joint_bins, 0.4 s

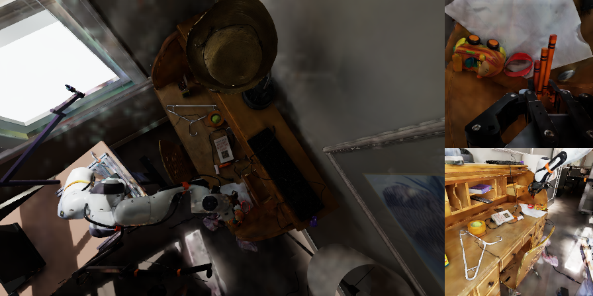R joints -54 42 8 -87 -19 153 30, 552 -594 175, 22 -36 -91, 89 45 4, 20. Camera 595 -426 1302, 10 12 -99, 74 -67 0

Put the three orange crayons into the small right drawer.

146 118 113 124 104 178 149 1
